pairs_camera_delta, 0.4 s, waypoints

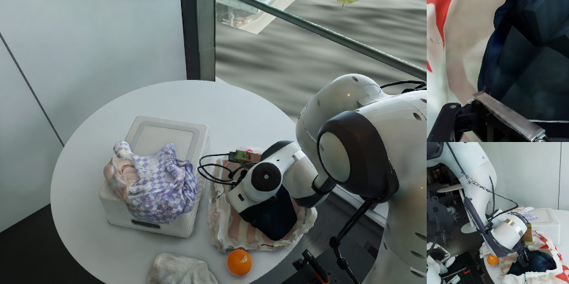R 125 178 1056, 0 27 96, 98 20 -6, 88. Camera 969, 0 -65 -76

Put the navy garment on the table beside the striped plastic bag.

position x=+2 y=+10 z=+17 rotation rx=-0.9 ry=+0.3 rz=+1.1 grip=+1
